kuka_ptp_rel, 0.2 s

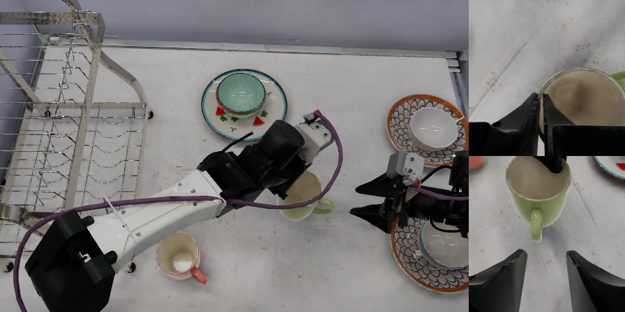R joints -12 74 51 -48 -68 -69, 262 -211 173, 31 88 -36, 94 -33 -1, 42. L joints -51 108 86 -20 0 -2, 321 -87 151, 47 -57 -67, -76 -65 2, 6. Camera -9 25 908, 43 0 -90, 3 -100 1

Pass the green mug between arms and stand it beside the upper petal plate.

R: PTP_REL {A1 -0.07, A2 0.41, A3 0.26, A4 -0.25, A5 -0.14, A6 -0.40}
R: GRIP(43.6)
L: PTP_REL {A1 0.02, A2 0.06, A3 0.01, A4 0.07, A5 0.02, A6 -0.03}
L: GRIP(0.0)
